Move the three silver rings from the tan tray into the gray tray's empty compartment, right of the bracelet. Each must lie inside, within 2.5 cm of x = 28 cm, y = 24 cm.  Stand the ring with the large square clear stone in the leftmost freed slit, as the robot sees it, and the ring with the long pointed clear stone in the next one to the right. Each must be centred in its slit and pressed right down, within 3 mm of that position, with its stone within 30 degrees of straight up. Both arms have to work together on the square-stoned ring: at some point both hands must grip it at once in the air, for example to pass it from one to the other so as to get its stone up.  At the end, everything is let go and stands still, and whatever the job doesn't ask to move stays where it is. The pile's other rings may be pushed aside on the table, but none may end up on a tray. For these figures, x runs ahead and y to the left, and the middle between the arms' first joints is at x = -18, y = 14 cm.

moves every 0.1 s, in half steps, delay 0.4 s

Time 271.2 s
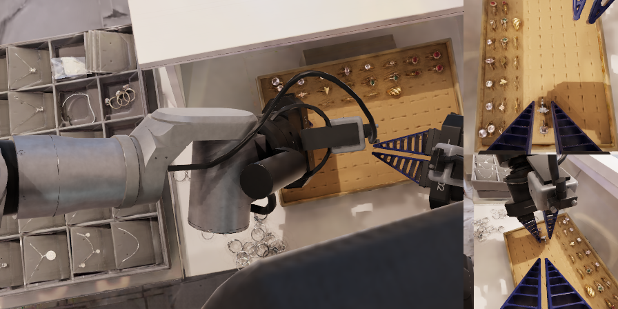C577 R546688294418550528517474595008e635597246 L530705304549580534515531406026e443614263

L496502501
L495502503
L495502503
L495502503
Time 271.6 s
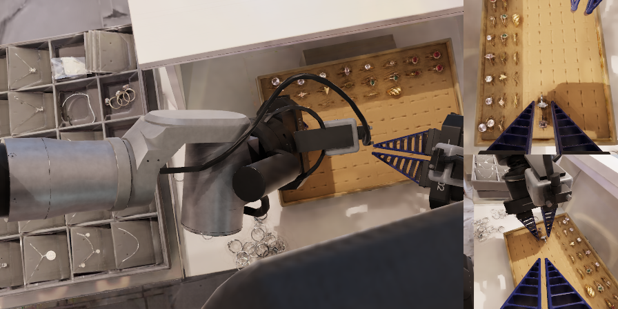C577 R546688294418550528517474595008e635597246 L528705303549580534515531406026e442614262

L496502501500500500485
L498502499500500500485
L500500500500500500492
hold
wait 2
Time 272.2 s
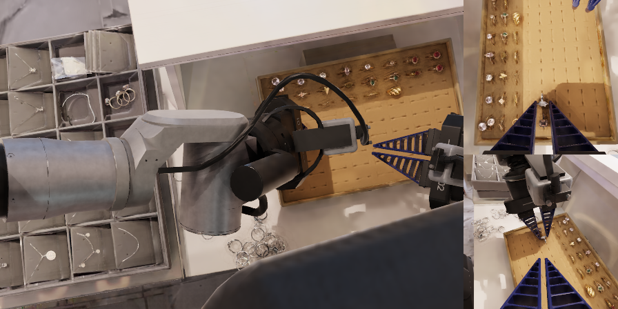C577 R546688294418550528517474595008e635597246 L528706303549580534515531406017e442614262

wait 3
L504498501
L506498502
L508498502
L508498500
L510498501
L510498503
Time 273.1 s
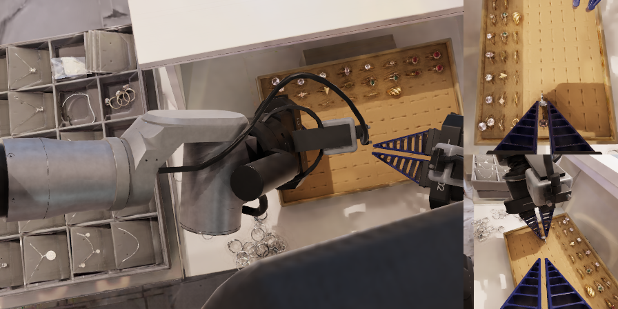C577 R546688294418550528517474595008e635597246 L528706303549580534515530406015e442614262

L508498502
L506496502e499508498
L506496500
L506496500
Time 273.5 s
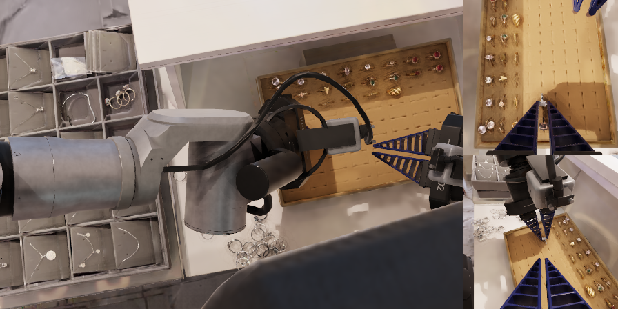C577 R546688294418550528517474595008e635597246 L529706303549580534515530406015e443614262

L506496502
L506496502
L506496500
L506496500
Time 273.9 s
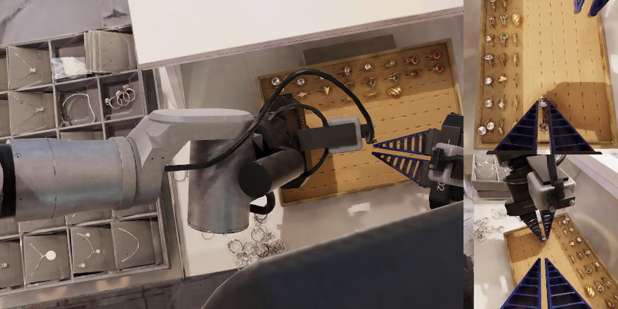C577 R546688294418550528517474595008e635597246 L529706304548581534515530406015e443615262

L506496502
L506496502
L506496500
R517500505 L502498501500500500500
R534498511 L500502500499500502500
R550500515 L500502500498498508500
R546498514 L500500500499498510500
R540500512 L500500500499498510500
R533500510 L500500500498498508500
R525500508
